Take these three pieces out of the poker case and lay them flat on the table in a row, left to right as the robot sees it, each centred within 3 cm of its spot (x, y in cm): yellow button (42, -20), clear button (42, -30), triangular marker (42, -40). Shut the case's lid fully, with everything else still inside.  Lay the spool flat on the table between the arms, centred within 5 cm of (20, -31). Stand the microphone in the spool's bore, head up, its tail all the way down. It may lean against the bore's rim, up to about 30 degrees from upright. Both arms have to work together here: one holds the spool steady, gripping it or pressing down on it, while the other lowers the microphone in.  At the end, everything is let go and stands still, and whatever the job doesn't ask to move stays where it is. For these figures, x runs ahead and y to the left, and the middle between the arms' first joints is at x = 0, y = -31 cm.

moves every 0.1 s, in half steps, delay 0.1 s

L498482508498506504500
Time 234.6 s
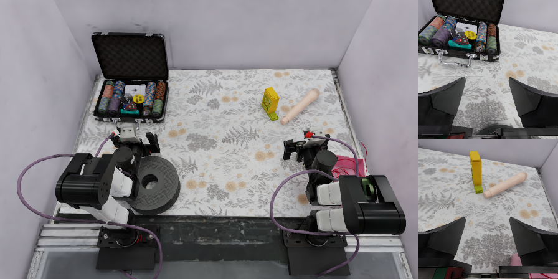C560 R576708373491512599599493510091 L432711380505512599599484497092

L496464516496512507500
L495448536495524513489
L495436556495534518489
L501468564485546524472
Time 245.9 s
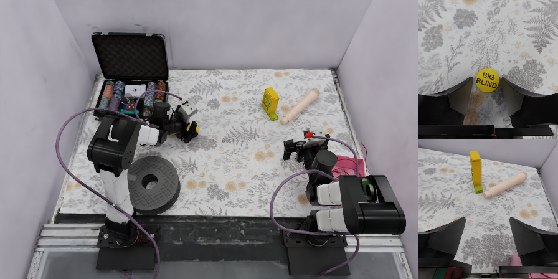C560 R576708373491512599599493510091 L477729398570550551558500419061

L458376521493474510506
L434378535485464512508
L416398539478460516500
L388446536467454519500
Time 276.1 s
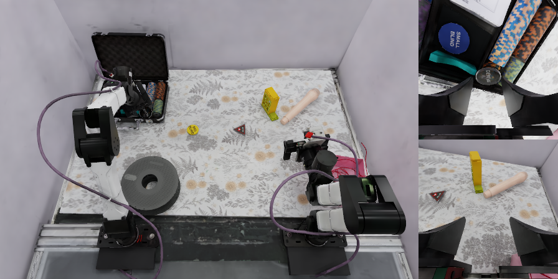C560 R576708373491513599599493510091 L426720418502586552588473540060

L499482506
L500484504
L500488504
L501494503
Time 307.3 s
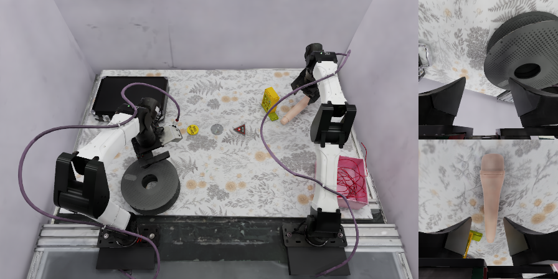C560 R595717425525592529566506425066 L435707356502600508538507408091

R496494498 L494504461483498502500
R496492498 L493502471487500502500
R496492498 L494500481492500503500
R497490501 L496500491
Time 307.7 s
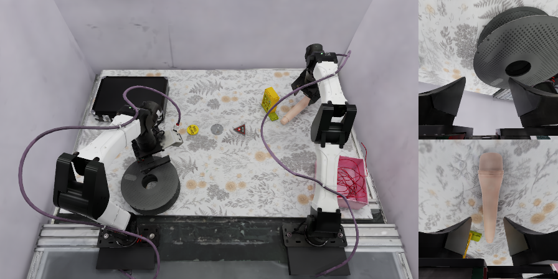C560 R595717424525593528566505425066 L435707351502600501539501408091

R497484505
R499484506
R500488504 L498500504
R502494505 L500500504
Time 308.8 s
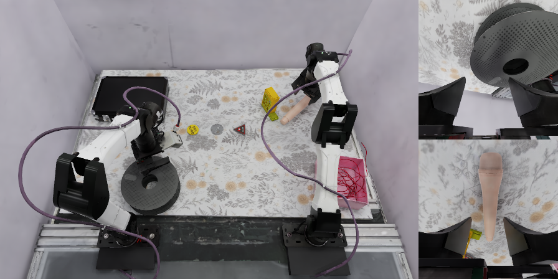C560 R595716424525592529566506425066 L435707350501600500539499408091

hold
hold
hold
R500506500
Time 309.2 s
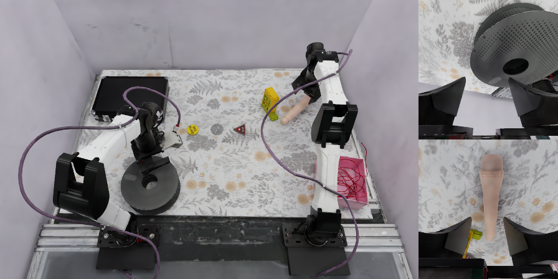C560 R595715425525592530566507425066 L435707350501600500539499408091

R499506497
R499508497
R499508497
R499532493492502503500 L498512499
R498550490486502504500 L498524499
R498558490484500505500 L499528497
R496568486481500506500 L499532497
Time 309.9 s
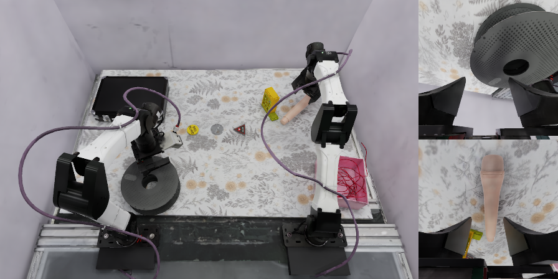C560 R595715425525592530566507425066 L435708350502600500539499408091

R497566480481500506500 L500530500
R498554478484502505500 L499530502
R498544483486502504500 L499528502
R499538484488502505500 L501522503
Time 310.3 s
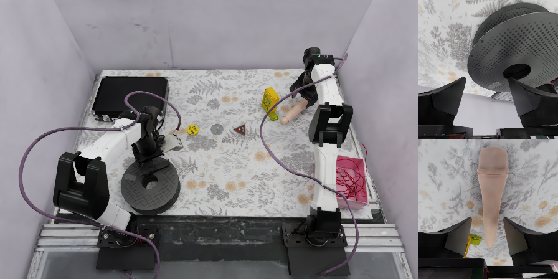C560 R594722425523594525566504425066 L435712349502600500539499408091

R499544484486502504500 L500524500
R501542485487502502500 L500526500
R503538486489502503500 L499530497
R503538486489502503500 L498530499
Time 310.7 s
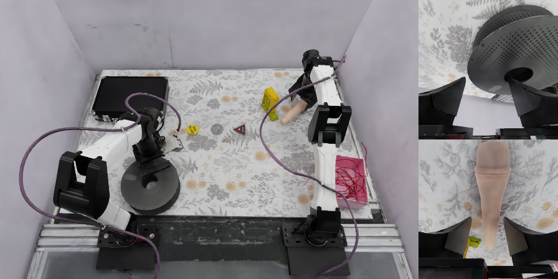C560 R594726424522595523566503425066 L435714349502600501539500408091

R502534488490502502500 L500526500
R502532488490502502500 L500520500
R500528487490502502500 L500514500
R500522487492502503500 L499512497
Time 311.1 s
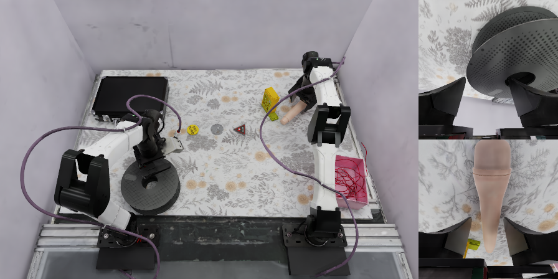C560 R594728424522595522566502425066 L435716349502600501539500408091

R500518487493502501500 L497512496
R500518487493502501500 L497510496
R502518488493502501500 L499506497
R502518488493502501500
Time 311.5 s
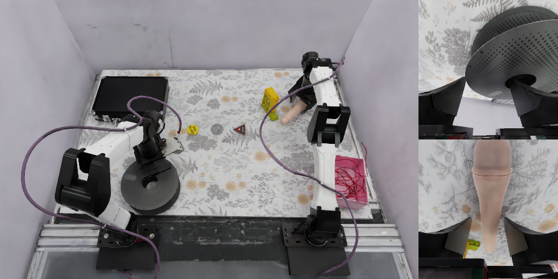C560 R594728424521595521566502425066 L435717349501600500539499408091

R501516489493502501500
R500514491
R500506496
R502496501
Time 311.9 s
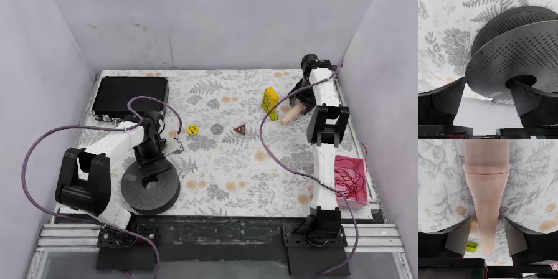C560 R594731423521596518565500424066 L435717349501600500538499408091

R501496503501498498460 L500500500500500500464
R501496503501498498460 L500500500500500500464
R501496503501498498468 L500500500500500500474
R501496503503498499487 L500500500500500500480
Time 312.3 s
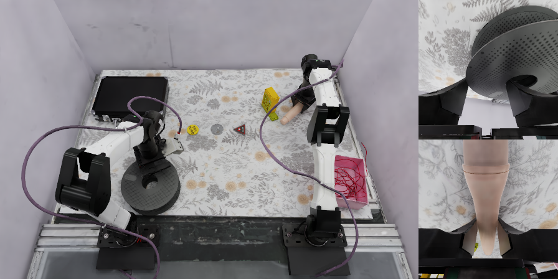C560 R594731422521596517565500424036 L435717349501600500538499408076

R501496503503500499487 L500500500500500500480
R501496503503500499488 L500500500500500500480
R501496503
R501496503
R501496503
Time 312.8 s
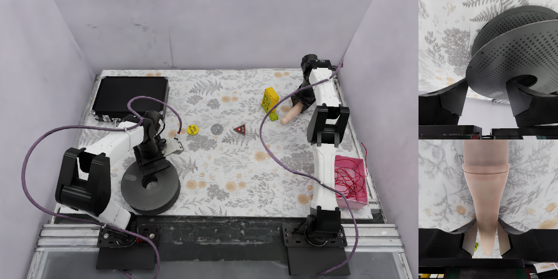C560 R594731422521596518565500424036 L435717349501600500538499408076

R501496503
R501496503
R501496503
hold
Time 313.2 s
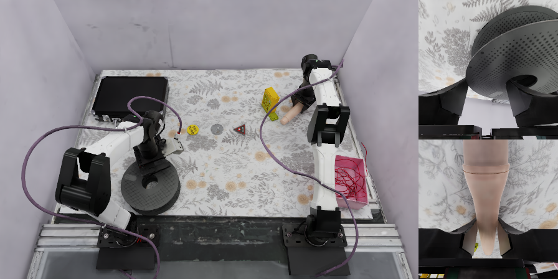C560 R594731422521596518565500424036 L435717349501600500538499408076

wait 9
R502464501505500498490 L504480500500498500490
R501430503513500498490 L507462499500496500490
R498400499520496497490 L523450499501486498490
R495370497526494498490 L539438503501476498490
R488362493534486495490 L559444499501462498490
R482368495539478495490 L571454494499452497490
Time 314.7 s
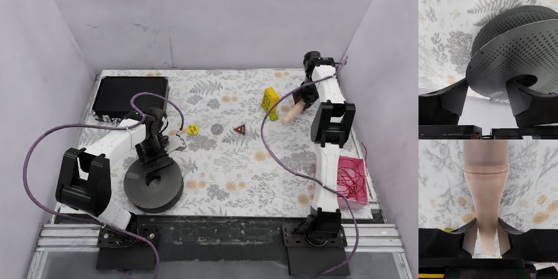C560 R594725420521596520565502424036 L438714350501600501541500409076

R472390485539468494490 L579472487496442500490
R464398488542460493490 L582480486494438499490
R454402489546454495490 L584482490496436498490
R445396494549450496490 L585480493499434497490
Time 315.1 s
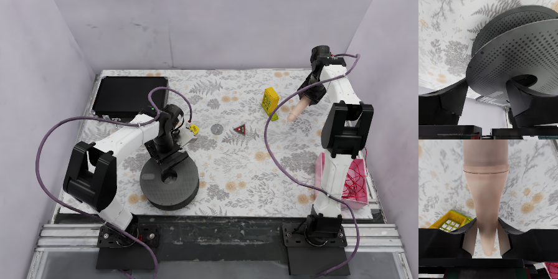C560 R592707414522590539573511433036 L451711349501600501560500420076

R441390496552450496490 L587480494499434497490
R442388494552448496490 L589480495499434497490
R436400489552448496490 L590480496499434497490
R431412482550448495490 L590480496499434497490
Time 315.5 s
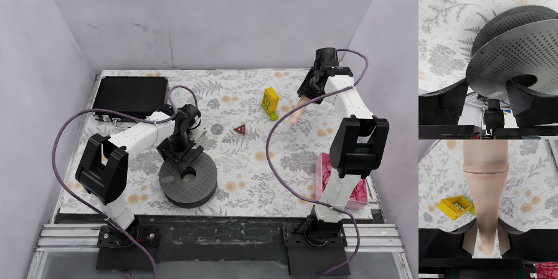C560 R587694409515579559585520452036 L465711348501600501579500439076

R423428471550448495490 L588482496499436497490
R417436465550446495490 L587484498501438498490
R411440462550446495490 L575494499501448498490
R411440462553446494490 L565504500501458498490
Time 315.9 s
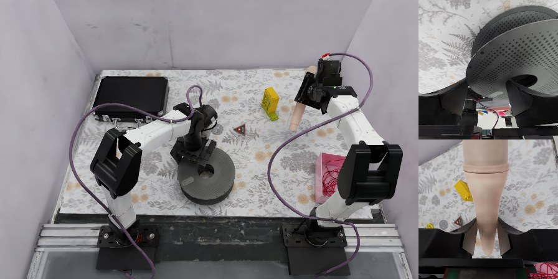C560 R578687400503567575594524475036 L478712347501600502592500462076

R411438462553446494490 L546512502500470496490
R410438460553446494490 L537516508503480495490
R411436458553446494490 L527514512504488493490
R411436455555446495490 L523514512505492494490
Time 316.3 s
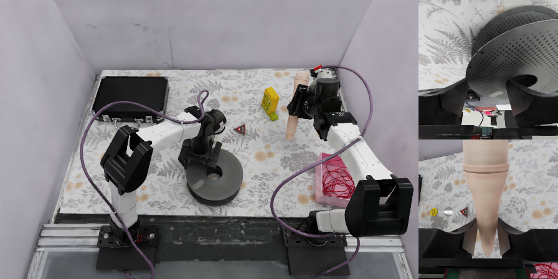C560 R568682390488551585597523499036 L484715346498600500597502474076

R408438452553446494490 L516508508503496495490
R409438450553446494490 L511504506
R408438447551448493490 L509502505
R410440444551448493490 L509502505
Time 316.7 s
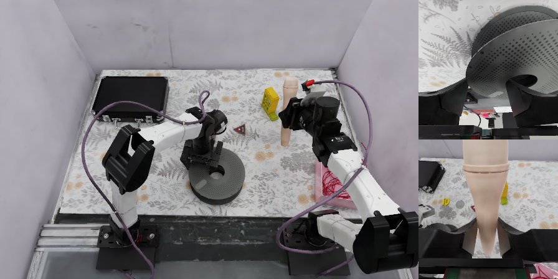C560 R558677380471533590595518524036 L485717347500600501597501476076

R410442439551448493490 L506502505
R411444437551448493490 L508502506
R433454460539460495490 L507502504
R454462480526472498490 L506500505
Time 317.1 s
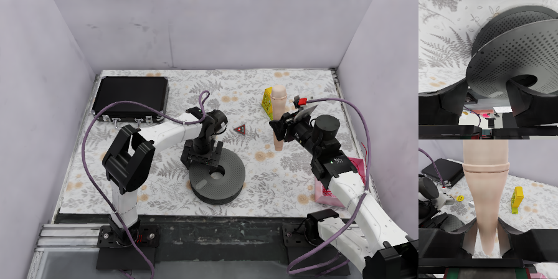C560 R547672370453516587588507546036 L485717347500600501597500476076

R473472499516482499490 L504498505
R478482502510486498490 L503498504
R480486503507488499490 L501498503
R482488504507490499490
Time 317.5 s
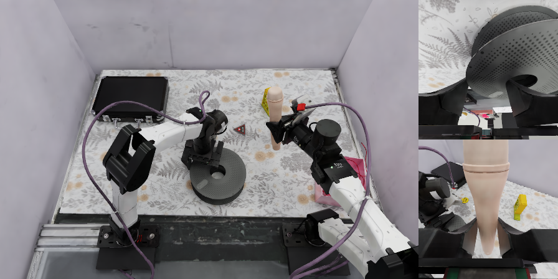C560 R544669369448511585586504552036 L486717347501600501597499476076

R485490503504490500490 L501498503
R488488501504494500490
R491488500
R496490500
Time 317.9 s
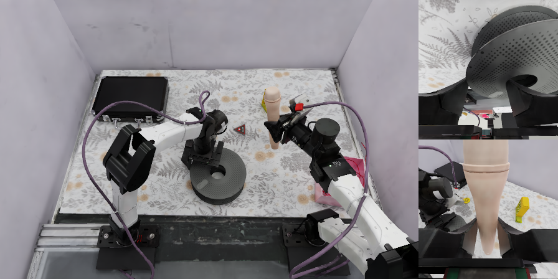C560 R543669369445510583584503555036 L486717347501600501597499476076

R497490501
R502492501
R502492501
R502492501
R502492501
R502494501
R502494501
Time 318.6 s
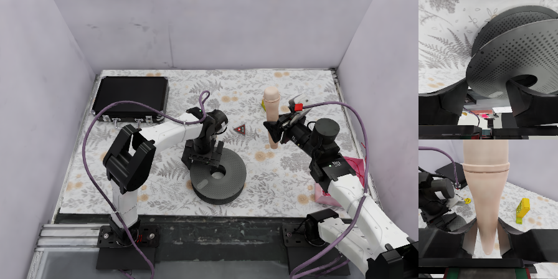C560 R542668369444509583583502556036 L486717347501600501597499476076

hold
hold
hold
hold
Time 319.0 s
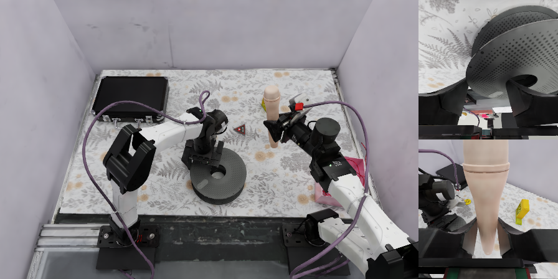C560 R542667369444508583583502556036 L486717347501600501597499477076

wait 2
L500498500501500498517
L498498499501500498517
L498498499501500498515
hold
